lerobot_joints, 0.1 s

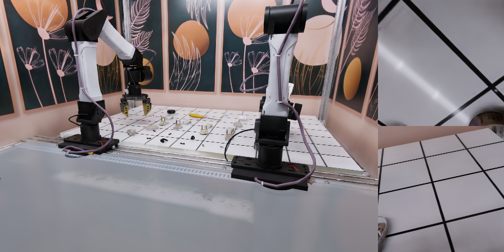R joints -1 90 12 65 7 8, 363 -342 110, 96 -17 -22, -19 -98 -10, 93. L joints -7 90 56 -57 0 -55, 253 272 66, -1 0 -100, 74 -68 0, 73. Camera -599 -283 295, 91 32 -28, 33 -94 0
{"right_j1.pos": -1.4, "right_j2.pos": 89.7, "right_j3.pos": 12.0, "right_j4.pos": 65.1, "right_j5.pos": 7.3, "right_j6.pos": 8.3, "right_grip.pos": 100, "left_j1.pos": -7.2, "left_j2.pos": 89.5, "left_j3.pos": 56.3, "left_j4.pos": -56.7, "left_j5.pos": 0.3, "left_j6.pos": -55.3, "left_grip.pos": 79}

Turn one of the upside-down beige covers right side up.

{"right_j1.pos": -1.4, "right_j2.pos": 89.7, "right_j3.pos": 12.0, "right_j4.pos": 65.1, "right_j5.pos": 7.3, "right_j6.pos": 8.3, "right_grip.pos": 100, "left_j1.pos": -10.8, "left_j2.pos": 89.3, "left_j3.pos": 58.2, "left_j4.pos": -58.5, "left_j5.pos": 0.4, "left_j6.pos": -61.1, "left_grip.pos": 78}
